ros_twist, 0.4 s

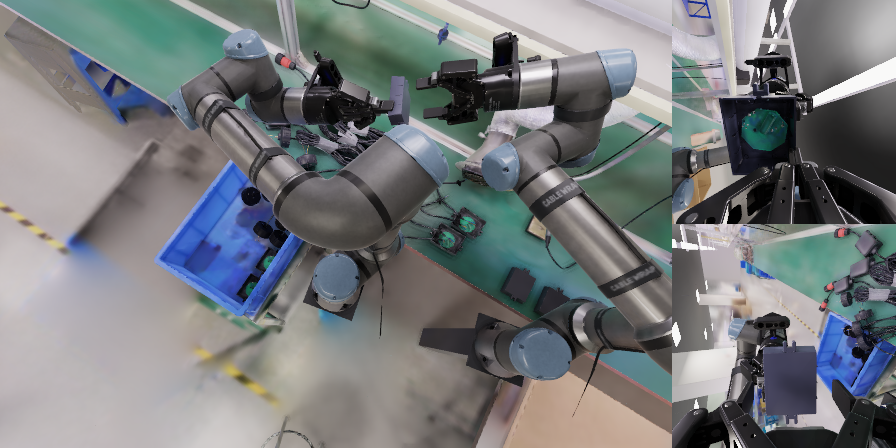R 343 211 685, -20 90 -38, 8 -37 -93, 87. L 297 264 698, 4 -93 37, -9 36 93, 3. Camera -112 215 1239, 28 11 -96, 35 -94 0

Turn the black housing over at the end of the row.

right_twist: {linear: {x: -0.001, y: 0.005, z: -0.003}, angular: {x: 0.00, y: 0.00, z: 0.00}}
right_gripper: {position: 0.087}
left_twist: {linear: {x: -0.001, y: 0.001, z: -0.001}, angular: {x: 0.00, y: 0.00, z: 0.00}}
left_gripper: {position: 0.000}
